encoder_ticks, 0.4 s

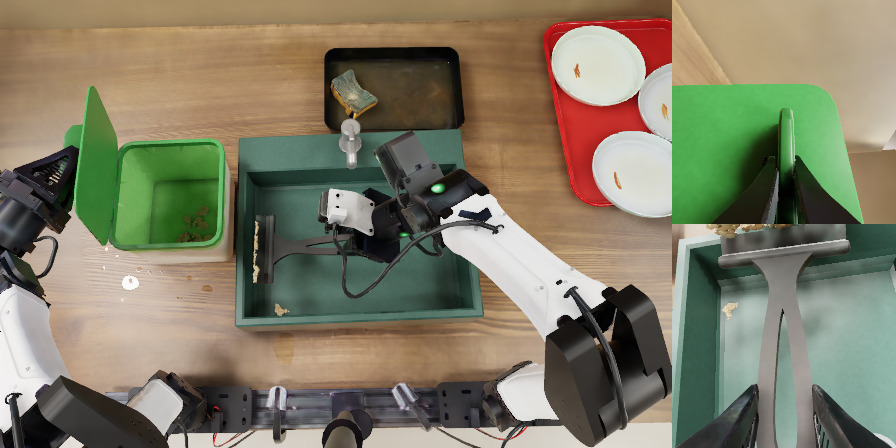R joints 28 91 61 -41 -34 -49, 247 -5 131, -5 62 -78, 99 -6 -12, 31. L joints 46 75 45 6 72 -56, 329 360 285, 88 -46 -11, 2 -20 98, 9. Camera 30 4 900, 31 1 -95, -2 -100 -1
2370,3088,2737,1579,1657,1487,31,2572,2899,2560,2113,2870,1416,9

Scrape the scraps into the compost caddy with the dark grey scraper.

2342,3224,3069,1429,1601,1459,0,2572,2899,2560,2113,2870,1416,0
